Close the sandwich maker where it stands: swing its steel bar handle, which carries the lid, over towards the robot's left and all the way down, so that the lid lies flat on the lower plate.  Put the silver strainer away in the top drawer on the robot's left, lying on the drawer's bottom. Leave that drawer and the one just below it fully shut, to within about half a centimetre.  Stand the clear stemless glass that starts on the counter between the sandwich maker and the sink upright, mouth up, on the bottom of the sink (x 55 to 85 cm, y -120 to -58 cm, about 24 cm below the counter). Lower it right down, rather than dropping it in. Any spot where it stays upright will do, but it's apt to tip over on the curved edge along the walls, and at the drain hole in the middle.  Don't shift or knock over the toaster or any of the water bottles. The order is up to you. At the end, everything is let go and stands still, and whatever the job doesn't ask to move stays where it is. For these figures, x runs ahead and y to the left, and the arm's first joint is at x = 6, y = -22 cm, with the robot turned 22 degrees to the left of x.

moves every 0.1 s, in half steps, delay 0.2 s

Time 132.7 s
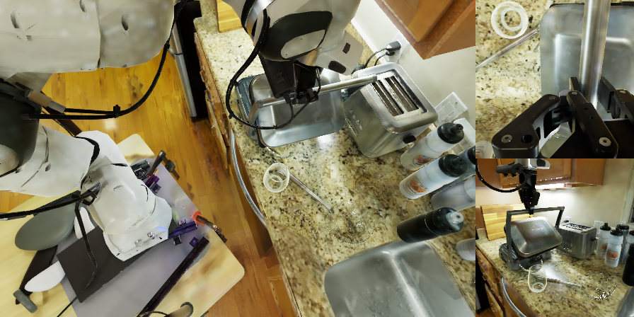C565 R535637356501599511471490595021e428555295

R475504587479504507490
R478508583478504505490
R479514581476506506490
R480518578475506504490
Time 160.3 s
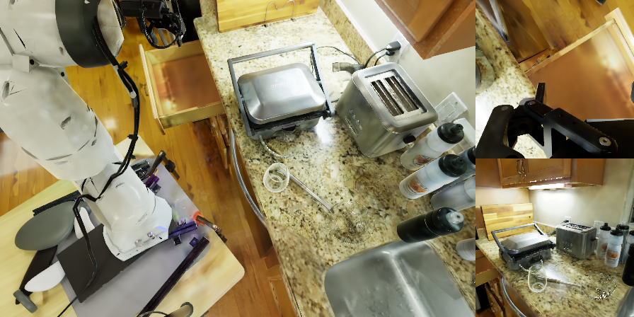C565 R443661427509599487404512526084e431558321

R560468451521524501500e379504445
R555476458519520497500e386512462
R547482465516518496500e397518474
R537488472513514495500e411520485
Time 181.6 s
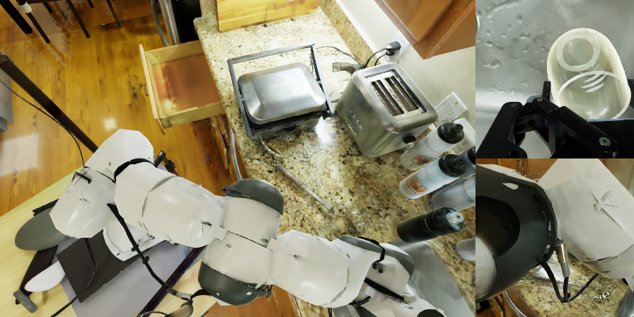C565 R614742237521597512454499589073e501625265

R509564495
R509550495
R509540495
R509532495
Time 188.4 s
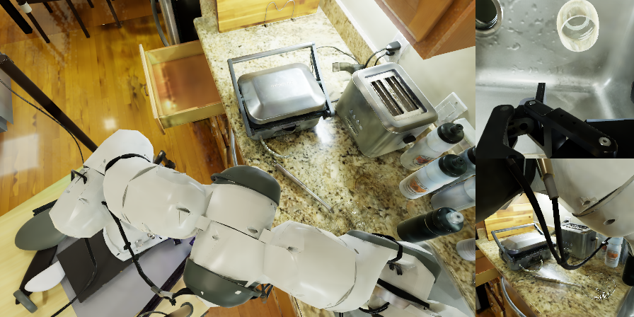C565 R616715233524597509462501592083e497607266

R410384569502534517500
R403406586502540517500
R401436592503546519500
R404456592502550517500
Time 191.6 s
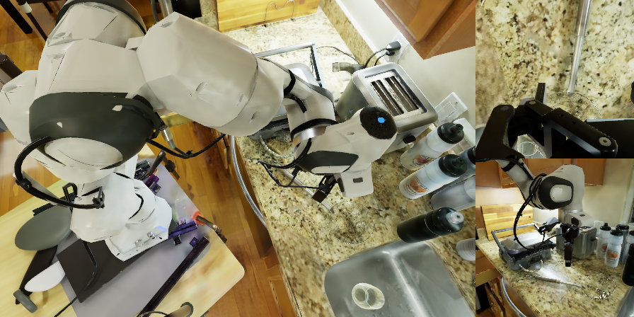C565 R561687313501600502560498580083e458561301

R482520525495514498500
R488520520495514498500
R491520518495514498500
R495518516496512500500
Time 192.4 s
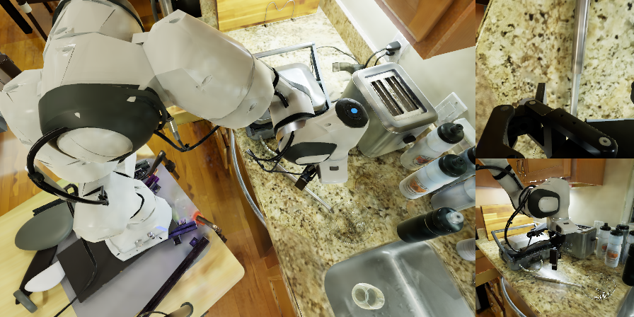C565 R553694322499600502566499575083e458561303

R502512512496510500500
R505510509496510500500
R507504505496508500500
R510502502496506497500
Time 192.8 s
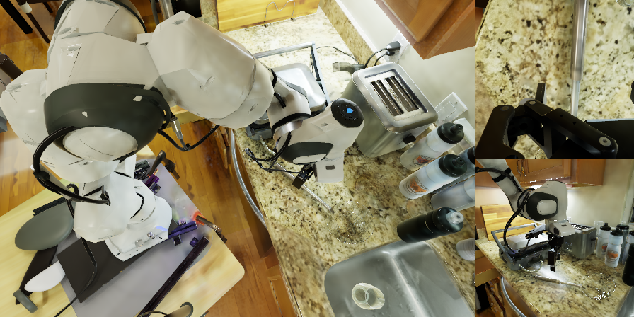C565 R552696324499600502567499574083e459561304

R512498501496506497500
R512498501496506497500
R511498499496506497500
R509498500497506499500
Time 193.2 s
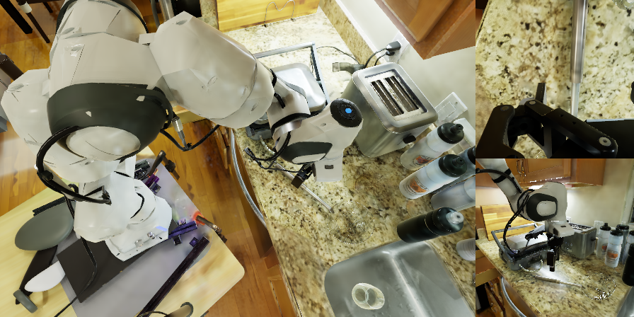C565 R552697324499600502568499574083e460561304

R507498501
R507500501
R506500499
R506500499
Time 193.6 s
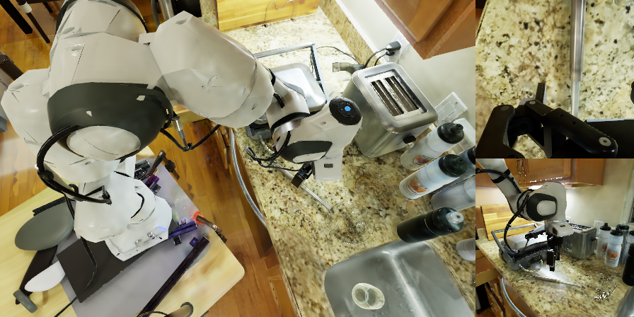C565 R553697325500600501569500572083e460561304

R504500498
hold
hold
hold
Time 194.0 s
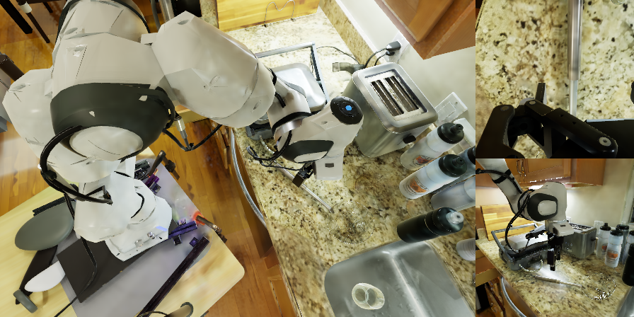C565 R554697325500600501570499572083e460562304

hold
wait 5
R499528498498498501466
R500556496498498501466
R501578497500500500469
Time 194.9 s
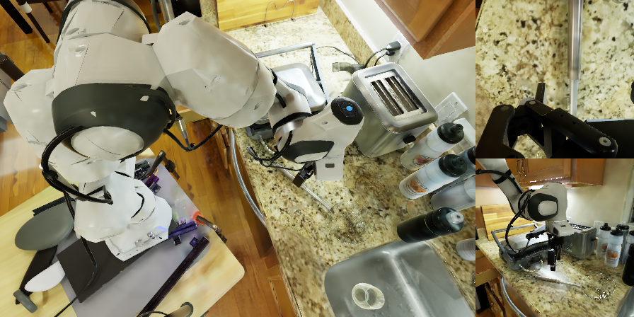C565 R554697325500600500570500572082e461562304

R506568499501500497479
R509564500501502497488
R510554502
R511546503
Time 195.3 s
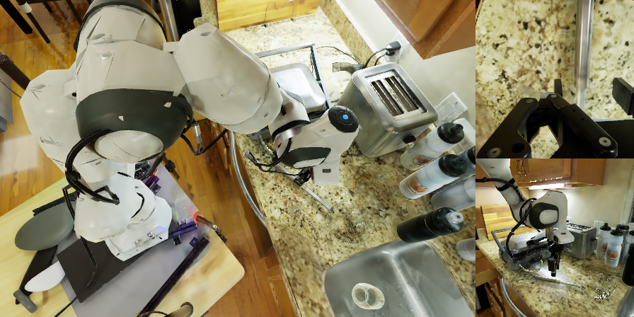C565 R552705324498600499569502572051e466564305

R513536504501502493500
R513532504501502493500
R511528503502502495500
R511526503
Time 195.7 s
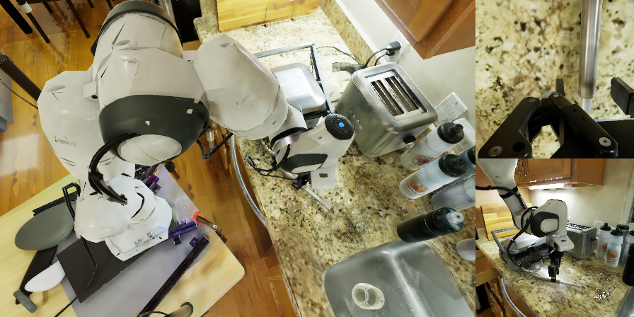C565 R552712323497600499569502572050e470567305

R511526503502502495500
R511526503502502495500
R511526503502502495500
R511522503502502495500
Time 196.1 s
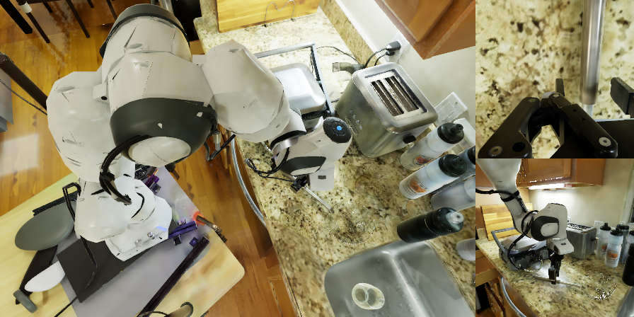C565 R552715324497600499569502572050e472568305

R511514503501502493500
R511508503501502493500
R511504503502502495500
R508504503
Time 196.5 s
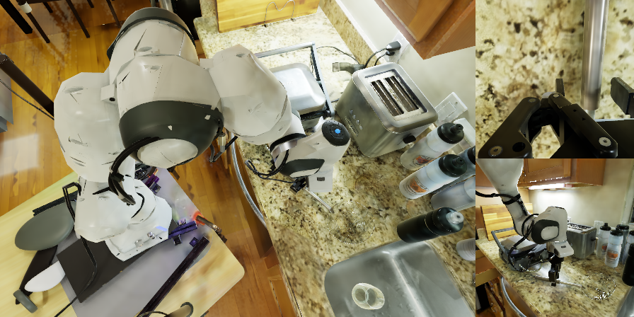C565 R553718324497600500569502572050e474570306

R508504503
R505504502
R503504501
hold
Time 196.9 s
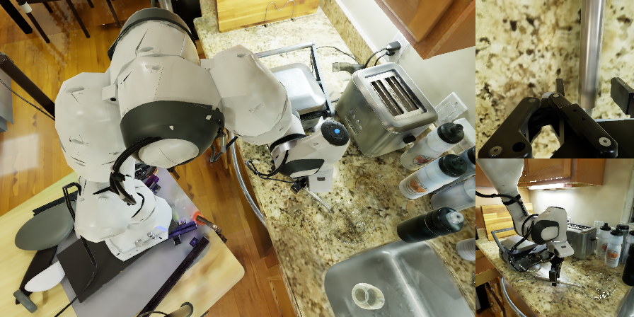C565 R554718324499600500569501572050e474570306

hold
hold
hold
hold
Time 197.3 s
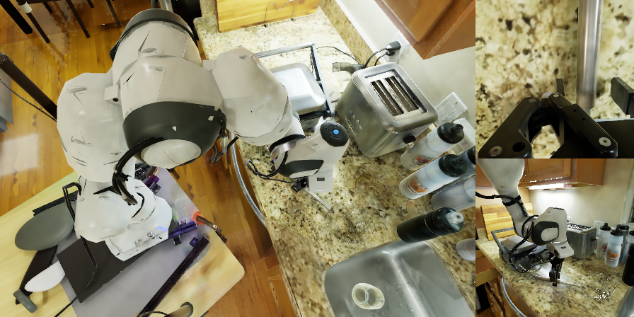C565 R554718324500600500570500572050e475570306

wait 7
R499498503
R499496503500498500460
R499496503500498500460
R498498501500500500460
R500498500500500500462
R499498498499500498471
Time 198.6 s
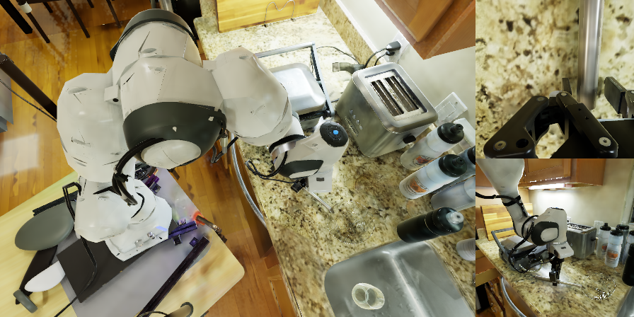C565 R554718324500600500570500572033e475570306

R499498498499500498479
R499498498500500500479
R499498498500500500480
hold
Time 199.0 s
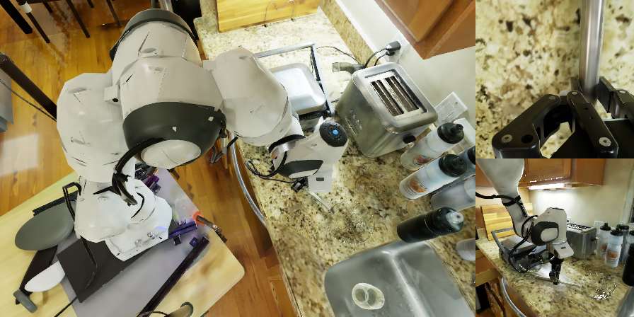C565 R554718324500600500570500572020e475570306

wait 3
R500472500
R500448500
R496410500498496501490
R484380499499492503490
R475352499499488503490
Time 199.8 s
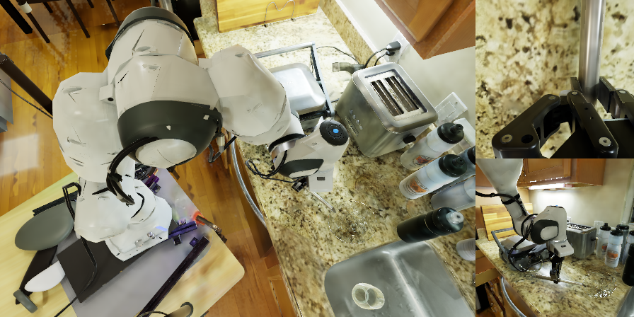C565 R555715324501600500570499572020e472568305

R468336499500484504490
R459332508500482504490
R452332520502482504490
R441350546502480504490
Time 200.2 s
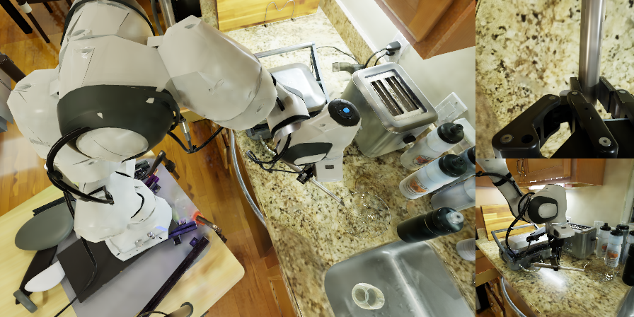C565 R553692324501600499566500575020e457561304

R432368569502478504490
R429404581502468504490
R433430589503460505490
R445456573503462505490
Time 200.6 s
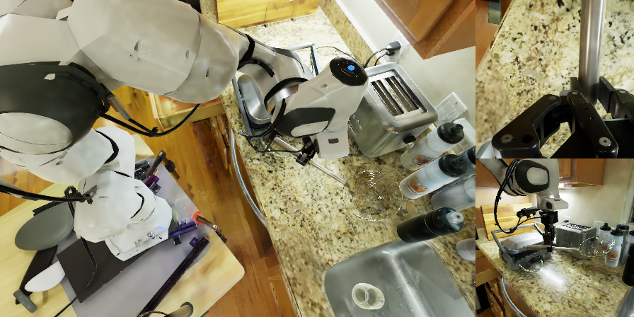C565 R547673329502600499560500580020e442556303

R450470573503462505490
R452476577503462505490
R449476585503460505490
R447476590503462505490
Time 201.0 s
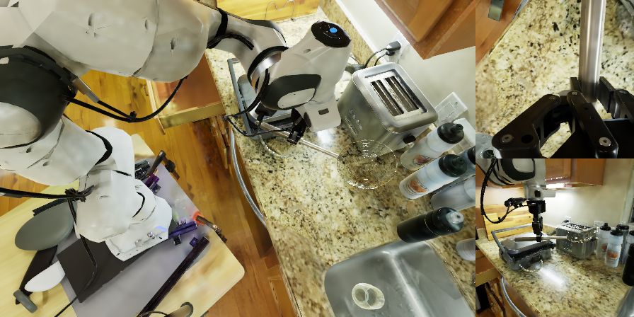C565 R539666340502600498546501589020e433555304

R447474593503464505490
R445474594503464505490
R457478574503472505490
R457478574503472505490
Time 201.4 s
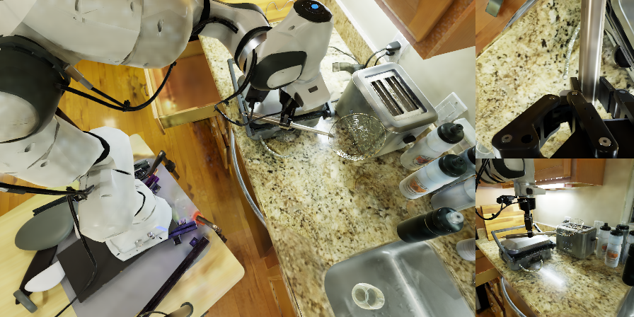C565 R532663352502600498530501595020e430555305

R456476577503470505490
R450474587504468507490
R458476576504474507490
R455474579504472507490
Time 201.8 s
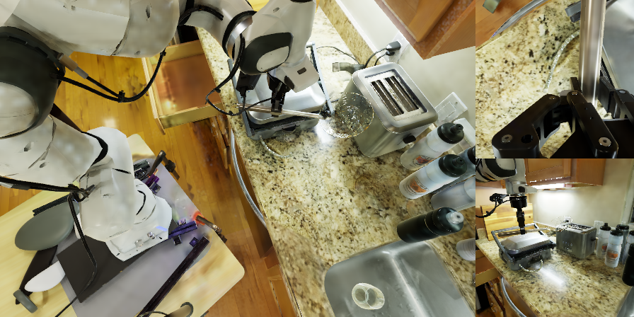C565 R526662362503600498517502598020e428555305

R454476580504472507490
R447474588504468507490
R454476578503474505490
R451478579503472505490
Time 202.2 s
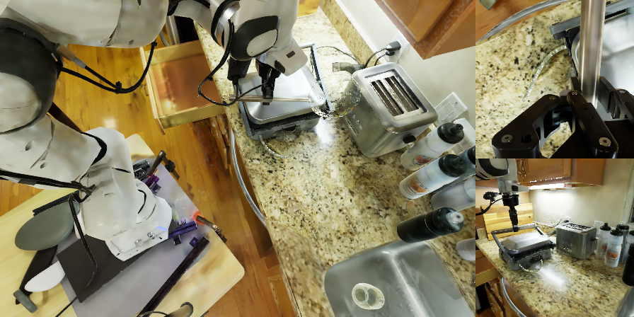C565 R519660372502600498505502600020e426555306

R449478580503472505490
R441478587504468507490
R450480573504474507490
R446482575502472508490
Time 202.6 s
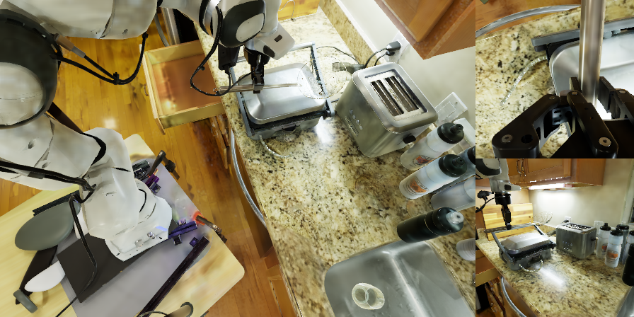C565 R512659382503600499494502600020e425555306

R443484577502470508490
R436484585502466508490
R447486577502472508490
R444488579503470510490
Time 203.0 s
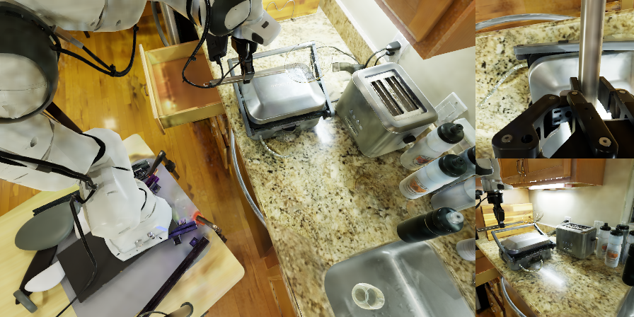C565 R504658390504600499481502598020e424555307

R442490579503468510490
R434492586501466511490
R443492577501470511490
R438492577501470511490
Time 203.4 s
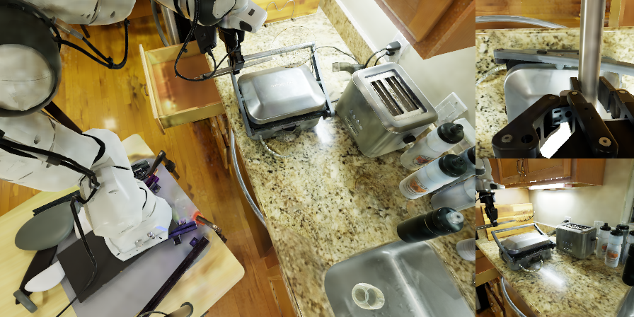C565 R496658399504600499469502595020e424555308

R437492578500468509490
R430494583500466509490
R442494571500470509490
R440494571499470507490
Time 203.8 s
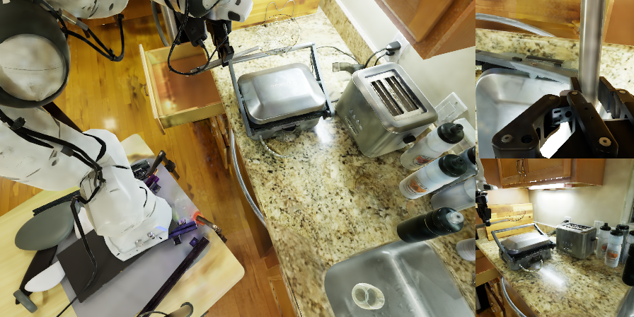C565 R486658407504600500457502590020e425555310

R440496571499468507490
R432496578499466507490
R443496568499470507490
R439496570498470505490
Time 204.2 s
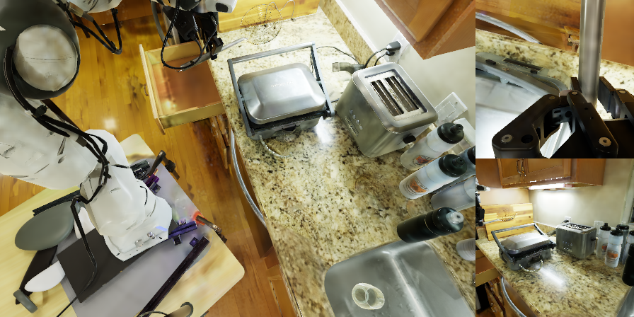C565 R477659415503600500445501584020e426556312

R438498572498468505490
R429500577498466505490
R441498569499472507490
R439498570499470507490
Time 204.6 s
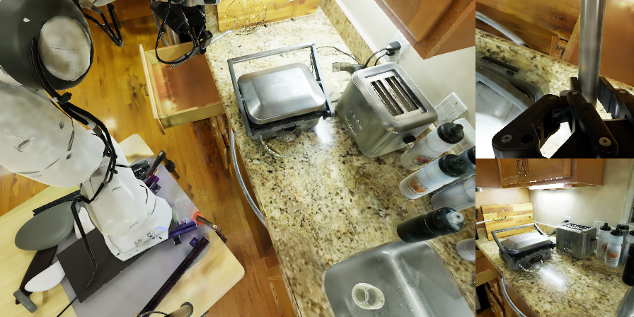C565 R467660422503600500435502576020e428556314

R438498572499470507490
R430500579498466505490
R441500569498472505490
R436502569499468507490
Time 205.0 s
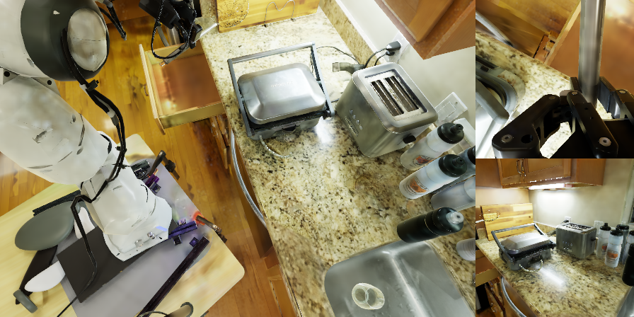C565 R458661430503600500426502567020e431557318

R436504571499464507490
R436504571498462505490
R428510575498456505490
R425516577497452506490
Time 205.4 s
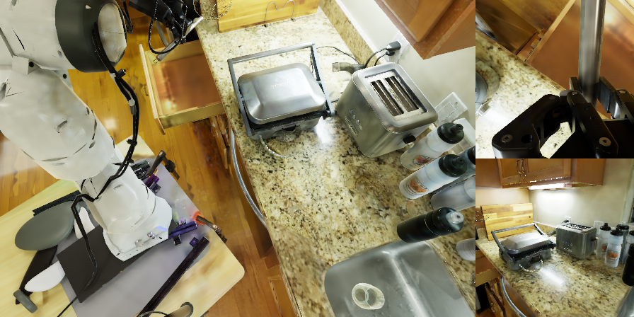C565 R448662437503600501417502555020e435559323

R441514564497458508490
R443526563497468508490
R445536564497476506490
R440544567497478506490
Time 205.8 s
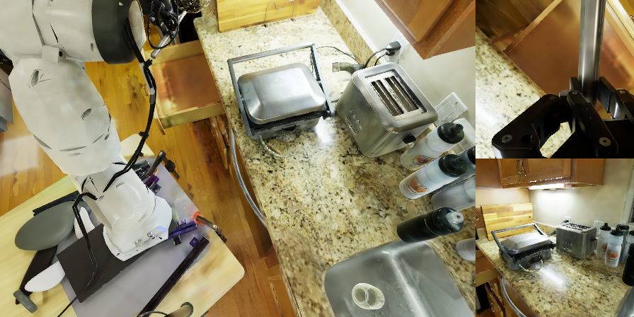C565 R438665444503600501408502538020e439562329

R450538560497484506490
R461554551497488506490
R473570543498490505490
R480584540499490503490
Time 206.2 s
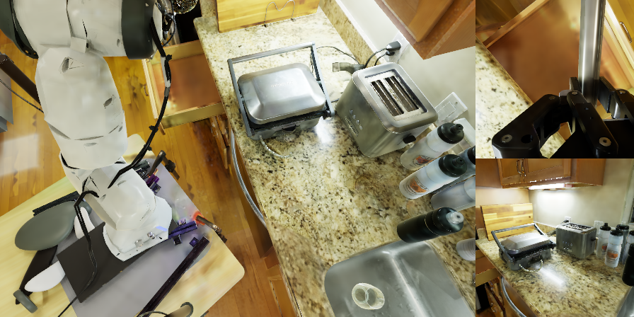C565 R430670449502600501404502527020e443566336

R483574538500492504490
R486570534502492504490
R490562532502492504490
R494556528501492502490
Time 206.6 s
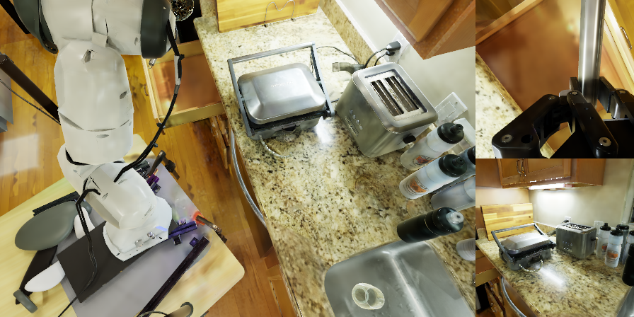C565 R427680451501600499402501521021e446570342

R495550525501494502490
R495544525503494501490
R497536524503494501490
R496532522503494501490
